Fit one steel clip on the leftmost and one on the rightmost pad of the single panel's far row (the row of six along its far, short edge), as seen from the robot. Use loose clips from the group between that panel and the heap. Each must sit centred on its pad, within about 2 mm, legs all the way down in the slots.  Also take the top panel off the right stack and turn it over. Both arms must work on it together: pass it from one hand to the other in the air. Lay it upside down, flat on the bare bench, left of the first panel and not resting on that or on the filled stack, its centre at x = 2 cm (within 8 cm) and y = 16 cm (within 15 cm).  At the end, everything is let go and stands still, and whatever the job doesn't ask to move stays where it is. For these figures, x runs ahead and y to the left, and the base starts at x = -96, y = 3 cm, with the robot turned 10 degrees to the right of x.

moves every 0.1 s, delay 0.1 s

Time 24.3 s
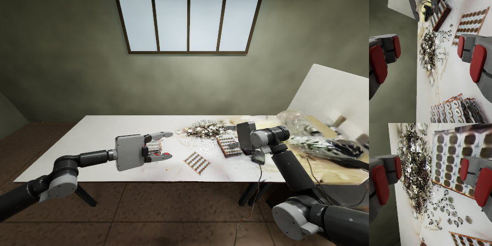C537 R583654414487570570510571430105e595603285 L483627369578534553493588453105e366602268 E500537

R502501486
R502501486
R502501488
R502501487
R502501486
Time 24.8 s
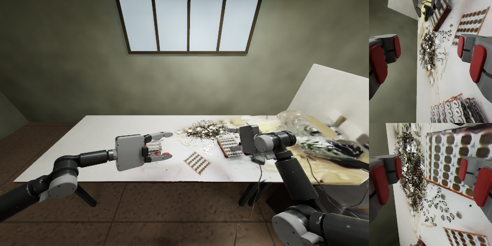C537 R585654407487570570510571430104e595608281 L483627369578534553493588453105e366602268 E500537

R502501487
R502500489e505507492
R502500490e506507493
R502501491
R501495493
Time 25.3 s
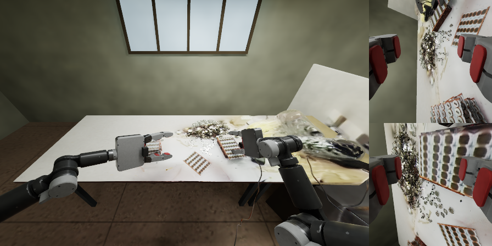C537 R585654401486570570510571430105e595611277 L483627369578534553493588453106e366602268 E500537

R501489494
R501492497
R500497498
R500498496
R501498496
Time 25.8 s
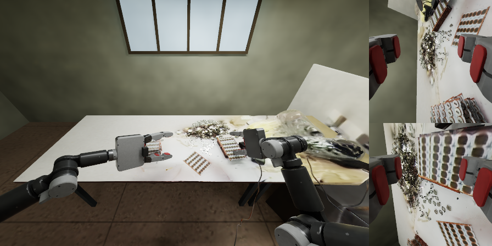C537 R586652398487571569510570430105e595612276 L483627369578534553493588453106e366602268 E500537

R501498497
R501498497
R500499497
R500499497
R500499497
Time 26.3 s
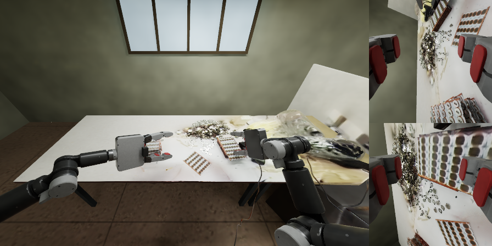C537 R587651396487571569510570430105e595612275 L483627369578534553493588453105e366602268 E500537

R501498498e505502499
R501499498e506502499
R501499498
R500499498
R500498498
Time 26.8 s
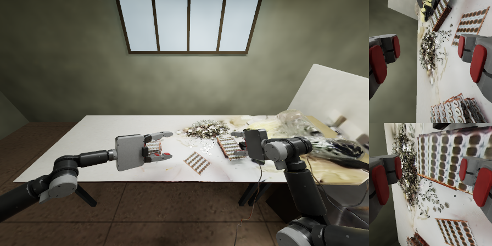C537 R587651395487571569510570430105e596613275 L483627369578534553493588453105e366602268 E500537

R501499497
R501499498
R501499498
R500499498
hold
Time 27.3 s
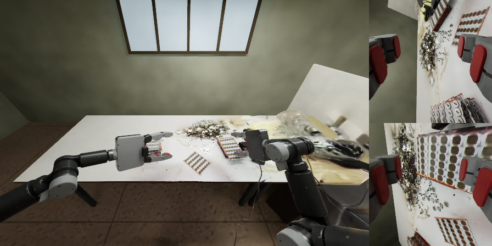C537 R587650394487571569510570430105e596613274 L483627369578534553493588453105e366602268 E500537

hold
hold
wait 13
R501502494502500501460
R502505489504500501460
R502508486504500501482
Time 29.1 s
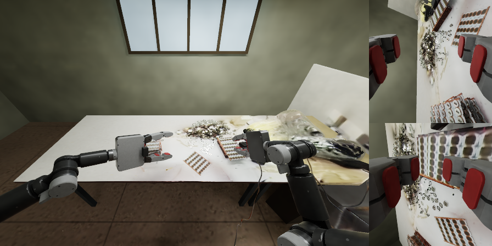C537 R588651392486569571509573432066e596616270 L483627369578534553493588453105e366602268 E500537

R502508487504500501466
R503508487504500501514
R502508487504500501500
R502507487504500501500
R502508486503500501500
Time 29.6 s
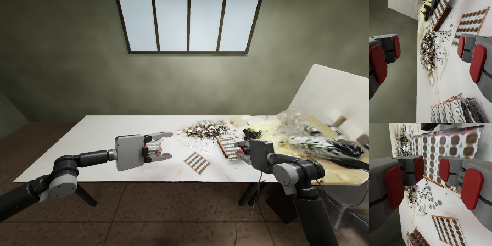C537 R589654386485563576508578437033e595622258 L483627369578534553493588453106e366602268 E500537

R502508486503500500500
R502508487504500500500
R502508487504500501500
R502508487504500501500
R502508486504500501500
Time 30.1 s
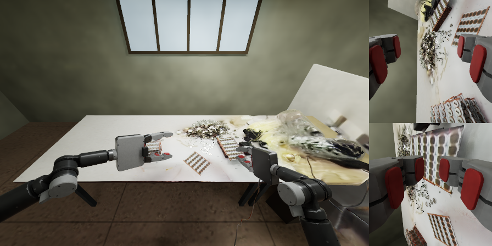C537 R590657380484557581508582444032e595626244 L483627369578534553493588453105e366602268 E500537

R502508486504501501500
R503508486503501501500
R502509486503500501500e510500472
R502508487504500501500e511499471
R503509486504500500500
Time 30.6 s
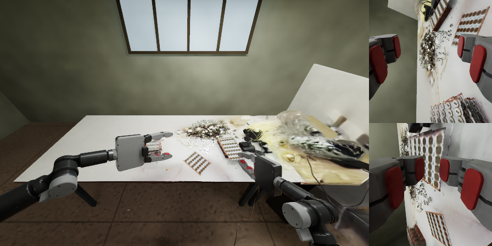C537 R591661373484550585505587450032e596627229 L483627369578534553493588453105e366602268 E500537

R502510491506500501500
R501512496508500502500
R501515496508500502500
R501514496509500501500
R500511503505500501500
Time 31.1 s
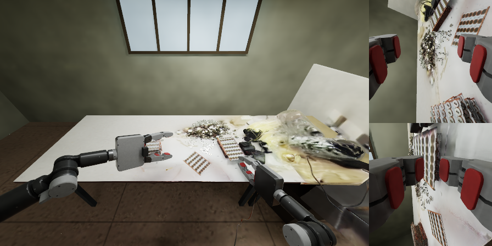C537 R591664371483536592503593464032e599625217 L483627369578534553493588453106e366602269 E500537

R498508509
R498500508
R499500509
R498501512
R497500514
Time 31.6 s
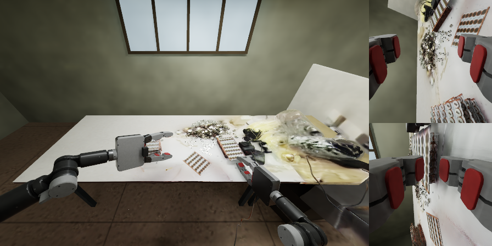C537 R591667375482534592503594466032e600626219 L483627369578534553493588453106e366602268 E500537

R497501514
R498501514
R499500509
R500499503500500500478
R500500500500500500478
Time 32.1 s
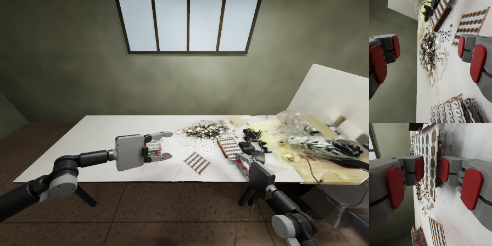C537 R589667381482533593503594466022e599627225 L483627369578534553493588453105e366602268 E500537

hold
hold
hold
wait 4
R500497500
R500494500
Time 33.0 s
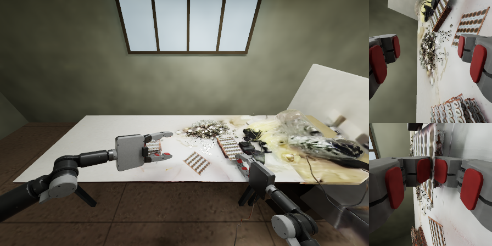C537 R589668380482534592503594466009e599627225 L483627369578534553493588453105e366602268 E500537

R500491500
R500486501
R500485500
R500485500
R500485500
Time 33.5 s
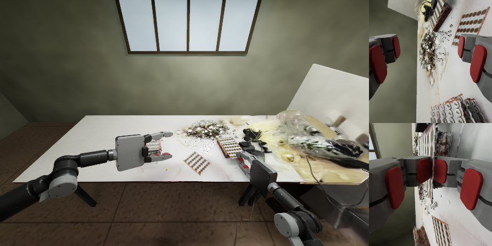C537 R590661380482534592503594466009e598627225 L483627369578534553493588453105e366602268 E500537

R500486500
R500486501
R500485501
R500484500
R500484500
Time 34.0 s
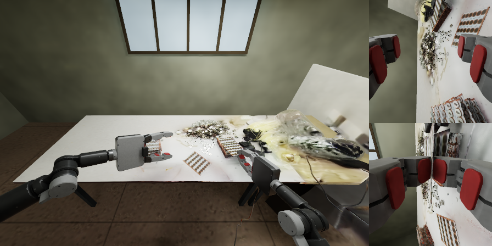C537 R590656380482535592503594465009e597627225 L483627369578534553493588453106e366602268 E500537

R500485501
R500486501
R500491500
R500496500e506500500
Re506500500
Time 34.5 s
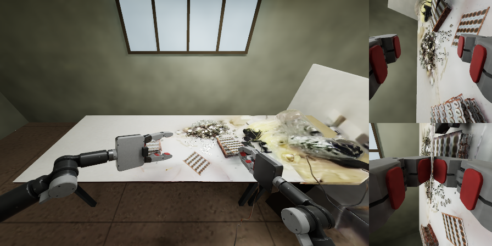C537 R590649380482534592502594466009e597627226 L483627369578534553493588453105e366602268 E500537

hold
hold
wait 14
R488496504500498501500e501500504
R458485512502493503500e507502514
R422472517504486505500e513502524
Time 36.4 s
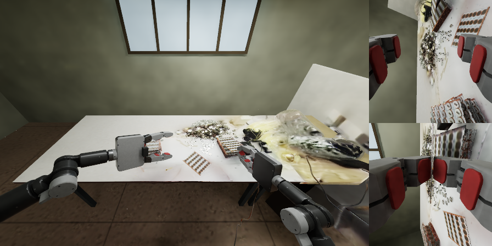C537 R585647382479533592502594466009e599627229 L483627369578534553493588453105e366602268 E500537

R395466512505480505500e518502533
R383467501504478504500e520499538
R386476487502478501500e520496539
R401486477501479499500e517494536
R426496476500484498500e514494528
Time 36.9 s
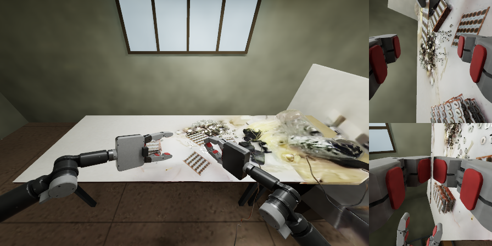C537 R530632381446526580506596473009e607627245 L483627369578534553493588453106e366602268 E500537

R458501483500491498500e509495517
R485501493501496499500e504498507
R497500499
hold
hold
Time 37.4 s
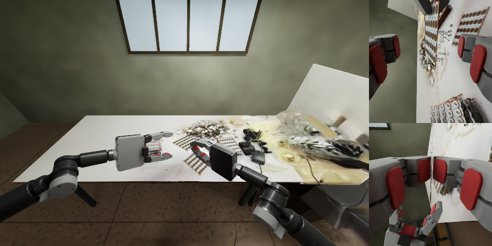C537 R514632375437526573510596474009e611626252 L483627369578534553493588453105e366602269 E500537

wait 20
L503500499500501500500e500498502
L513502497501503497500e502499503
L523503495502504494500e506503503
L529505495503504492500e510506504
L531504498504502491500e513507505
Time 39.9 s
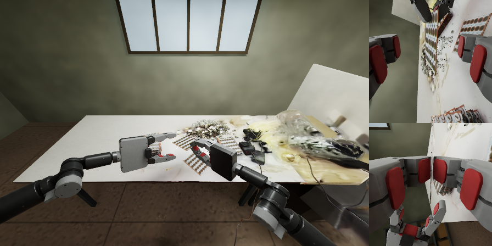C537 R514632375437526573510596474009e611626252 L490628368582528550496590456106e367603270 E500537

L526506503505499490500e514508505
L520510507506498492500e515508505
L511514512506495494500e516507505
L504515515506493496500e516508503
L498515516504492497500e514506502
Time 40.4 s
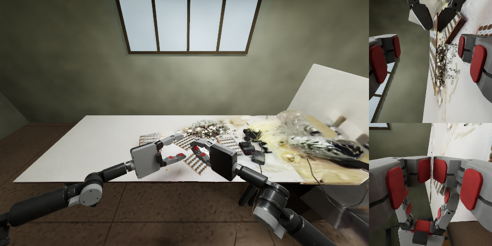C537 R514632375437526573510596474009e611626252 L500632374581509558513594468105e375606272 E500537

L496514512504493499500e510505502
L496509508502495500500e506503501
L499504502e502501500
hold
hold
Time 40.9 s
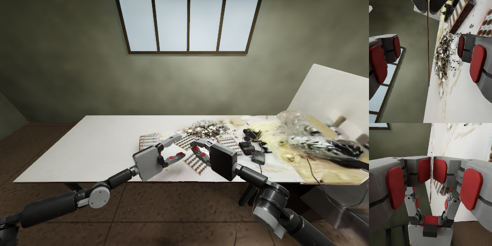C537 R514632375437526573510596474009e611626252 L498637377577506564515595473106e378608273 E500537

hold
hold
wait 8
L500500500500500500460
L500500500500500500460
L500500500500500500462
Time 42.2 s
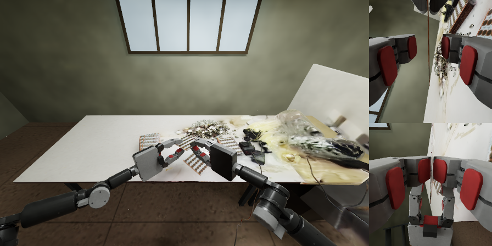C537 R514632375437526573510596474009e611626252 L498637377577506564515595473057e378608273 E500537

L500500500500500500460
L500500500500500500505
L500500500500500500491
L500500500500500500510
hold
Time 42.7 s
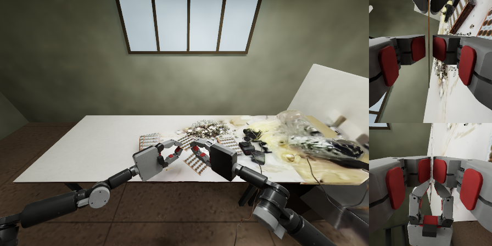C537 R514632375437526573510596474009e611626252 L499637377577506564515595473011e378608273 E500537

hold
hold
hold
hold
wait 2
R501500499500500499540
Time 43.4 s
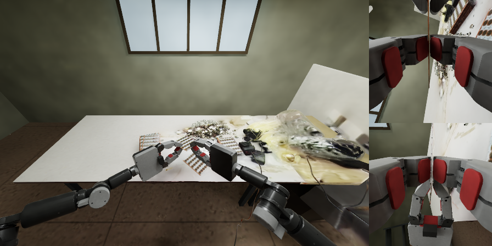C537 R514632375437526573510596474009e611626252 L499637377577506564515595473010e378608273 E500537

R501500499500500499540
R501499499500500500540
R501499498500500500540 Le505510490
R504497496500500500540 Le506512488
R506495494500500500523
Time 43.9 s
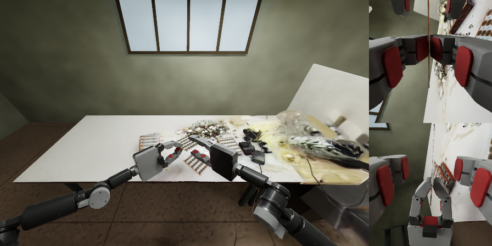C537 R515632375437527573511596474090e611626251 L499637377577506564515595473010e379610271 E500537

R506495493500500500508
R505496494
R505496494
R504497495 Le505508492
R504497496 Le505508492
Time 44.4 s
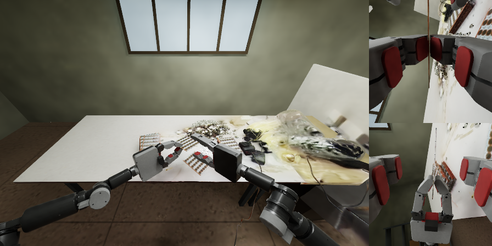C537 R518630372437527573511596474105e614626249 L499637377577506564515595473010e379611270 E500537

R504497496
R503498496
R503498496
R503498497e508498502
R502498497e508497503
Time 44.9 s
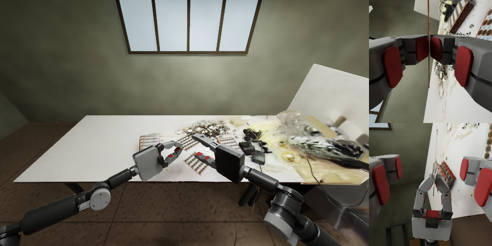C537 R519629370437527573510596474105e616626248 L499637377577506564515595473010e380612268 E500537

R502499497
R502498498
R502499498 Le503504496
R502499498 Le504504495
R502499498
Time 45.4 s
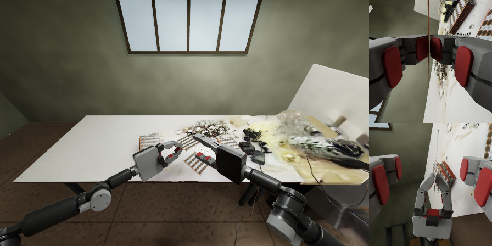C537 R520628369437527573511596474105e618625249 L499637377577506564515595473010e381613268 E500537

R502499498
R502499498
R502499498e507497503
R502499498e507497504
R502500498
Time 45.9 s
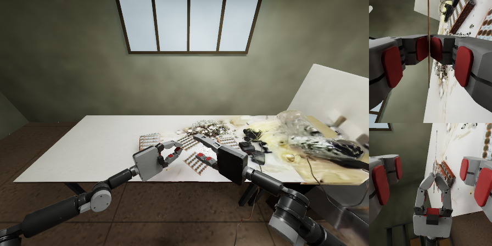C537 R521628368437527573510596474105e620625248 L499637377577506564515595473010e381614267 E500537

R502498498
R502498498
R501499498
hold
hold
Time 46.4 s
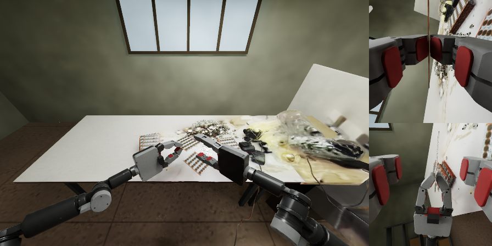C537 R522627367437527573511596474105e621624248 L499637377577506564515595473010e381614267 E500537

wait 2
R501501500499501500500e499500501 Le498496504
R503502501496503502500e497501500 Le498496505
R506504503493505505500e494502498
R509507504490507508500e492503496
R512509504488509511500e490503494
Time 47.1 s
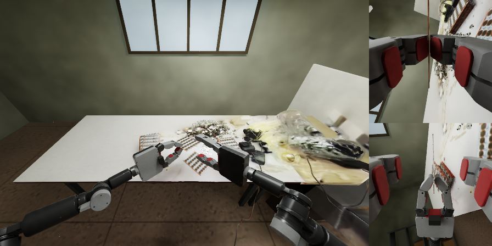C537 R523629368439530574505594466105e619625248 L499637377577506564515595473010e381613268 E500537

R515511504486512513500e487504493
R517515503484514514500e485504493
R519516503482516516500e483504493
R522518502481517517500e482504493
R524518500481519518500e481503492
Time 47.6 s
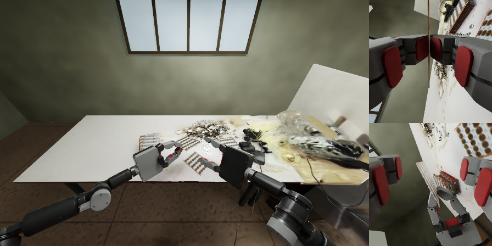C537 R532637370450538578470577443105e612627244 L499637377577506564515595472010e381613268 E500537

R525520497481520519500e481503491
R524522495482520519500e481502490
R525523493482521518500e481501491
R525522491483521518500e481501493
R523521490484521517500e482500493
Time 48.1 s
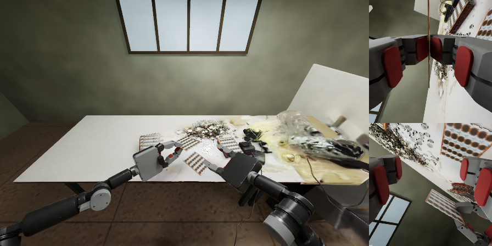C537 R546648368464551578427538442105e602628240 L499637377577506564515595472010e381613268 E500537

R522521488485519516500e483499494
R519517488487517514500e485499494
R517516488489516512500e488499495
R513513490492513510500e490499495
R509510492494510507500e493499496
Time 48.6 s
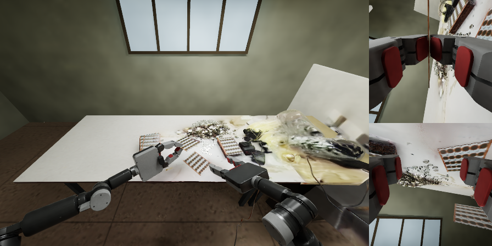C537 R556658362474562574407504465105e595628237 L499637377577506564515595472010e381613268 E500537

R505505495496506504500e495499500
R503502498e498499501
hold
hold
hold
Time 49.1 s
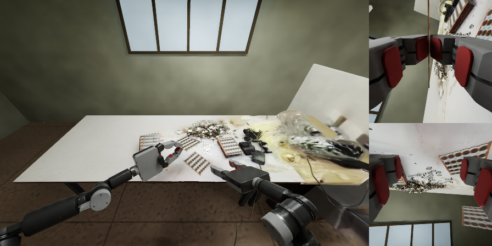C537 R558660360477564573404498471105e593628236 L499637377577506564515595472010e381613268 E500537

hold
L501500499499500499500e498497503
L503500495496500495500e499499500
L505500490492499490500e502505493
L507501485488498486500e505510487
L508501481483498481500e506513483
L507499479480497477500e507514479
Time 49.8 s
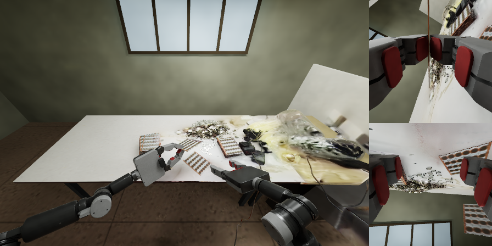C537 R558660360477564573404498471105e593628236 L501637372576502565531586460010e382616264 E500537

L504499478478495474500e509516475
L501500478475494470500e510516470
L497501479473494468500e511516467
L491503480472493466500e511514464
L485505481472491465500e512512461
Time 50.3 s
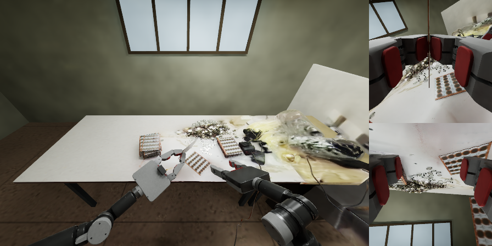C537 R558660360477564573404498471105e593628236 L501635362568493573571533438010e387623249 E500537

L480508482471490464500e512510458
L474512483471489462500e512507457
L468516483472488462500e513504457
L464521483474487463500e512501457
L461525482475485464500e512498458
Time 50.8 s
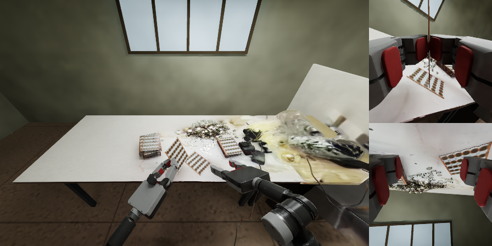C537 R558660360477564573404498471105e593628236 L487640353546494589575449458010e394627228 E500537

L459528480476485466500e512495459
L459530478478484468500e511493461
L459531478481484471500e511492466
L462530476484484474500e510491469
L465528476486485477500e509490473
